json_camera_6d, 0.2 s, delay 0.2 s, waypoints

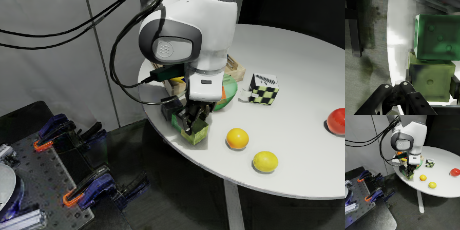R 63 33 614, -4 69 72, 75 -46 48, 50. Camera 511, 1 -70 -71
{"arm": {"position": [0.063, 0.033, 0.614], "rotation": [-0.660, -0.557, 0.504, 0.750, -0.455, 0.479], "gripper": 0.050}}

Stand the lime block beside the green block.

{"arm": {"position": [0.076, 0.040, 0.621], "rotation": [-0.654, -0.549, 0.521, 0.757, -0.462, 0.462], "gripper": 0.011}}
